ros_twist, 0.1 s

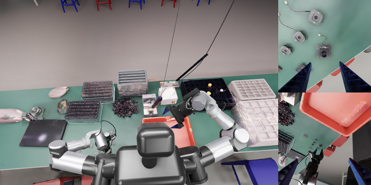R 285 -165 362, 0 49 -87, -86 -44 -25, 99. L 189 307 60, -1 1 -100, -69 -73 0, 58. Camera -107 40 1315, 56 -2 -83, -7 -100 -2

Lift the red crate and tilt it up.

right_twist: {linear: {x: 0.000, y: 0.000, z: 0.000}, angular: {x: 0.00, y: 0.00, z: 0.00}}
right_gripper: {position: 0.101}
left_twist: {linear: {x: 0.035, y: -0.126, z: 0.016}, angular: {x: -0.05, y: -0.04, z: 0.35}}
left_gripper: {position: 0.059}
